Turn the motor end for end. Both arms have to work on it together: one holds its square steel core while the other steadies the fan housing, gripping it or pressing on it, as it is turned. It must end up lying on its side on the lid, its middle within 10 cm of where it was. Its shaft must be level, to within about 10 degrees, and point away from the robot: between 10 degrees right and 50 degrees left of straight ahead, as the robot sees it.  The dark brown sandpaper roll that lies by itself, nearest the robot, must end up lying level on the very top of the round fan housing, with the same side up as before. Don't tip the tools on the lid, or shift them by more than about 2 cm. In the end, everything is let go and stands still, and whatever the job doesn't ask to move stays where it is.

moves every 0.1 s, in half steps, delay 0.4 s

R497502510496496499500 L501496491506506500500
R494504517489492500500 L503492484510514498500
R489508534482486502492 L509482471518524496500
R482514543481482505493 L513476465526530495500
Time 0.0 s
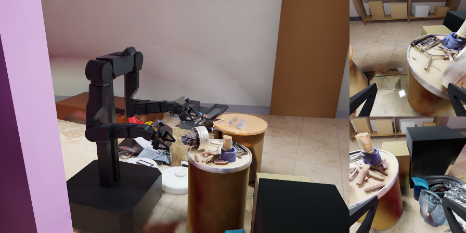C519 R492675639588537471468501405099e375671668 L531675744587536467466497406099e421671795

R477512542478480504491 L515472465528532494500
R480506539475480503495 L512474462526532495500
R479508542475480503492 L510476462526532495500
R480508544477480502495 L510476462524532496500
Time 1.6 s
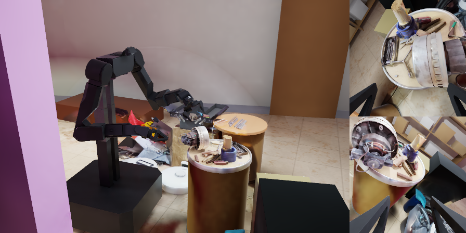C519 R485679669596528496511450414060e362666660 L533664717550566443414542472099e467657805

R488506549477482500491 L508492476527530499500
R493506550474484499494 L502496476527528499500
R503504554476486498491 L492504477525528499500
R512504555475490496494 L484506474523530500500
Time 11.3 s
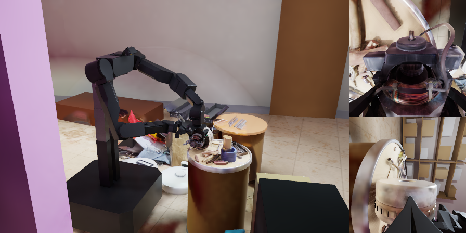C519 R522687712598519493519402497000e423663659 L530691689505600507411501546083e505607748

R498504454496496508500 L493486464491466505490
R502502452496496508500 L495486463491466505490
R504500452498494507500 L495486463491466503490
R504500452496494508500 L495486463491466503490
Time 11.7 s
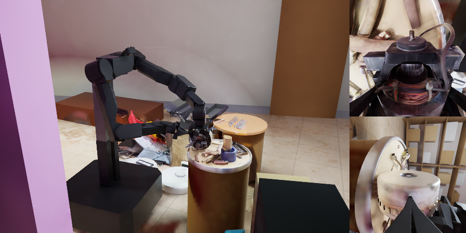C519 R519687707597523499523403498000e419662652 L533691687504600508402502520083e504610747

R504498454496494508500 L493484464491468503490
R506496457499494509500 L494484466491466505490
R508496457497494510500 L494484466491466505490
R510494458496492508500 L494486466491466503490
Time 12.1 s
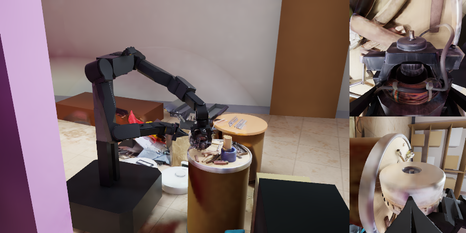C519 R517688702596529506529404500000e417660645 L536691687502600508400503491083e504612747

R512490462498492505500 L492486467491468503490
R514490463498492507500 L493484469491468503490
R515486467498492507500 L493484470491466503490e498492488
R517484464496492506500 L493486470489466504490e499490485
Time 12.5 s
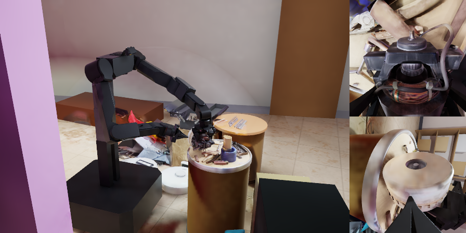C519 R516689696592536512536407504000e417656638 L540691687501600508407504463083e503614747

R519484470498490505500 L490486472492472503490
R522486473498490505500 L492486473494470500490
R522488473498490507500 L493486475492468501490
R525488476498488507500 L494486477491468503490
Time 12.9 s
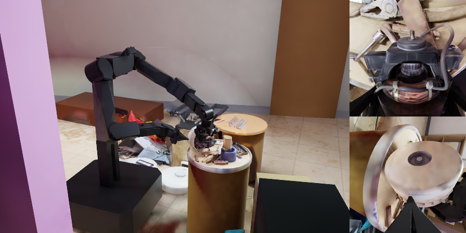C519 R517690690588543518542410508000e418651631 L542691688499600507422503438083e503614747

R527490475496488506500 L492486477491468503490
R526492473496490506500 L492486477490466502490
R523500477496488508500 L490486474490466502490
R523504475495488508500 L488486473490468502490
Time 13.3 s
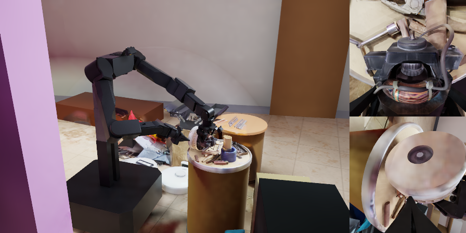C519 R519689685583549525548413513000e420646626 L544691690498600507441505419083e502614746

R523506477493490509500 L488486473490468502490
R523506477493490509500 L485486471490470502490
R527504480495488508500 L487488471490468502490e498492488
R530504483495488508500 L486488473490468502490e499492485
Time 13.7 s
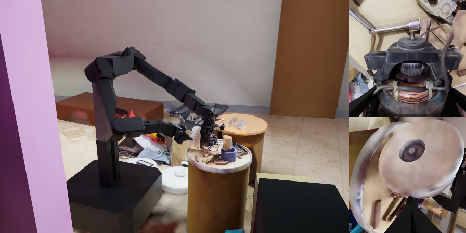C519 R523687682578553533549415519000e425641623 L546691694497600507467505406084e502616747

R531506491495488508500 L487492477493472505490
R531510493494488507500 L491494480492470507490
R537506501495488504500 L491496482493468509490
R535502508497488503500 L491496482493474509490
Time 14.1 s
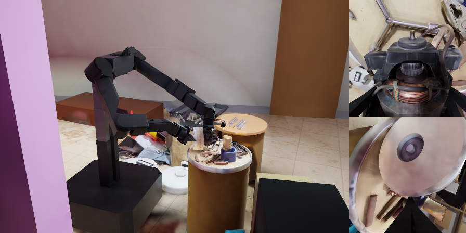C519 R527687678572558538551418527000e431635622 L546691697495600504496503400084e502616747

R531502508496490501500 L492498484492478507490
R526502507496492501500 L493500488492482507490
R523502511498494501500 L493498488492486507490
R523500511498494501500 L491498488494484507490
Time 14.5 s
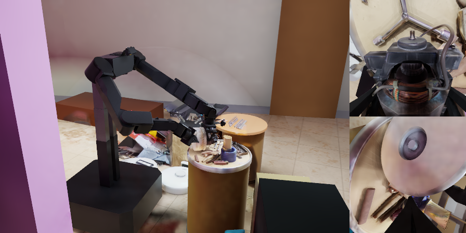C519 R532688675565563543553422533000e436630622 L546691698492600502518503402083e502615745

R517502513498494501500 L491498488493488505490
R516502513498494501500 L491500488493490505490
R514502516498492501500 L493500492493488505490
R512502517 L493500492495492504490
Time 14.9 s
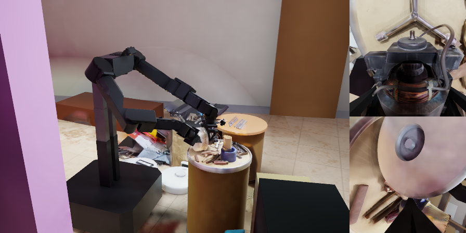C519 R535688675562564545553423536000e441628623 L547691699490599499531502405083e501614743

R509502518 L494500489495498504490
R506502517 L494500489
R506500517 L494500489
R506502517 L494500489
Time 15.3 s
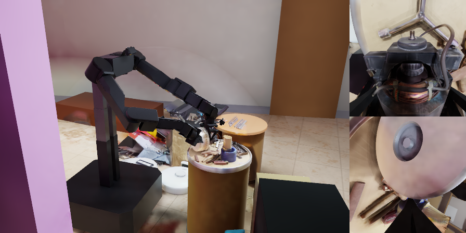C519 R537688674560565546552424539000e443626624 L546691700489599497539502408083e501614743

R504500518 L494500489
R502500516 L493498488
R499500515 L493500488
R498500513 L493500488
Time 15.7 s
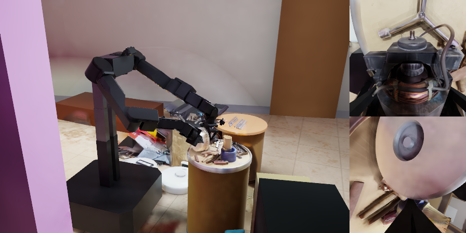C519 R538688674560565546552424539000e443626625 L547691700489599497539501408083e501614743

R498500513 L493500488
R498500513 L493498488
R498492484502502506514 L496498495
R499484456500504511508 L501500502
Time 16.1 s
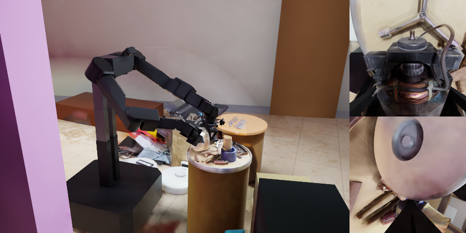C519 R538688674560565546552424540000e444626625 L547691700488599496540501408083e501614743

R490482438499510522511
R483488423496520529500 L501500504
R478488423493522528508 L501500504498502501517
R478488427495520527506 L501502504497502499517
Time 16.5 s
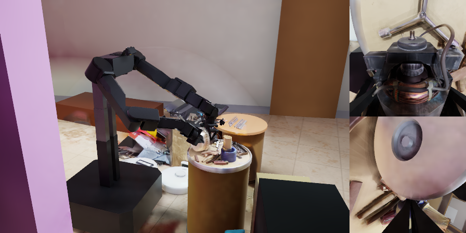C519 R538688674558566547553425540005e444625625 L547691700488599496540501408083e501614743

R477488436498520529508 L507480506499502498516
R480486435495522527506 L510458511
R486490437496522525508 L523434523502500493500
R489494447497520522506 L530418525504504488500
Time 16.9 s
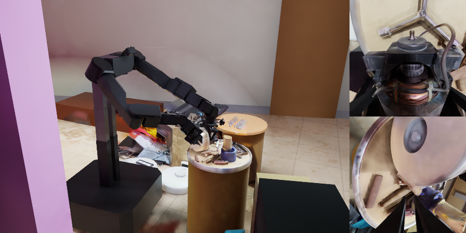C519 R533688668545579541571440537015e446621624 L546691699487599495539501408090e502614744

R490496450498518518500 L536416523503506486500
R495506470498516518500 L532420535504508482500
R498516482499516522500 L522428547508510480500
R502520489501514519500 L519438553508510480500
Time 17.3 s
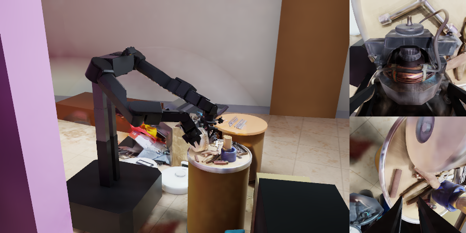C519 R527688661531589534586458530025e448617623 L543685699483598494540501408099e503614748

R505530490498516518500 L519448563506512476500
R502544489497516520500 L513454570506518475500e521466592
R500546494499514520500 L510466573506516476500e517466587
R501526485496510512500 L517470581508516476500
